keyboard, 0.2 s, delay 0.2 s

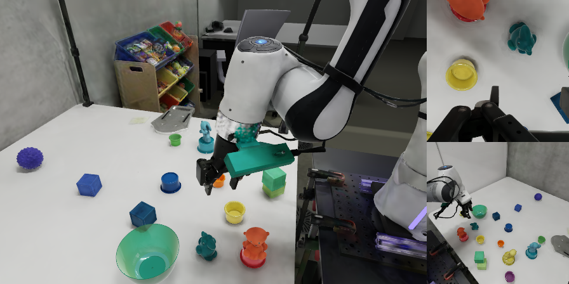R 18 442 467, -17 98 7, -90 -12 -42, 65. Camera 659, 0 55 83, 100 0 0

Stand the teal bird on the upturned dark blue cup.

> a6 f33 s12 i3 q2 x1
